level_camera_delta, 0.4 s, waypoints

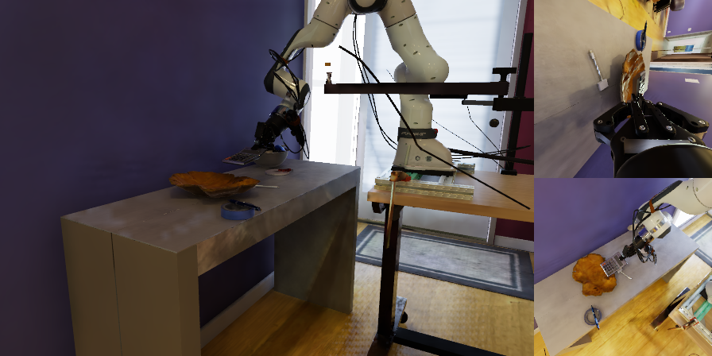R -40 200 1392, -51 55 -66, -33 -84 -44, 10. Camera 336, 0 22 98, 100 -1 0

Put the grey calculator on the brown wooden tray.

R374516452497501501490
